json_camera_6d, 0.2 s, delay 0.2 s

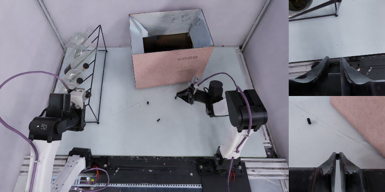R 178 -9 1025, -89 -27 37, 42 -80 43, 6. L -259 111 812, 10 -6 99, 99 11 -9, 19. Camera 954, -3 -51 -86
{"right": {"position": [0.178, -0.009, 1.025], "rotation": [-0.180, -0.537, -0.824, 0.421, -0.799, 0.428], "gripper": 0.006}, "left": {"position": [-0.259, 0.111, 0.812], "rotation": [0.099, -0.993, -0.067, 0.990, 0.105, -0.092], "gripper": 0.019}}

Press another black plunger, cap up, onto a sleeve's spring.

{"right": {"position": [0.179, -0.013, 1.039], "rotation": [-0.179, -0.570, -0.802, 0.438, -0.776, 0.453], "gripper": 0.000}, "left": {"position": [-0.259, 0.111, 0.812], "rotation": [0.099, -0.993, -0.068, 0.990, 0.105, -0.092], "gripper": 0.020}}
